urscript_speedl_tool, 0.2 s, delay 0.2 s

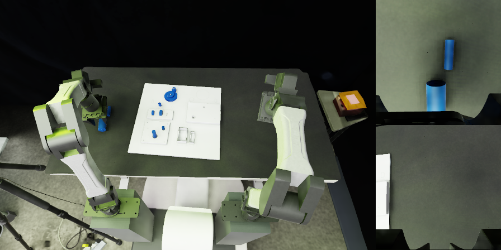R 278 710 453, 11 83 55, 98 0 -21, 29. L -386 828 519, -3 97 23, 99 0 13, 47. Camera 878, -1 85 52, 100 1 0

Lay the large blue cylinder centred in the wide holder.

speedl(in_tool([0.000, 0.000, 0.000, 0.00, 0.00, 0.00]), a=5) # right
rq_move(156) # right
speedl(in_tool([-0.003, -0.002, 0.002, 0.00, 0.00, 0.00]), a=5) # left
rq_move(93) # left
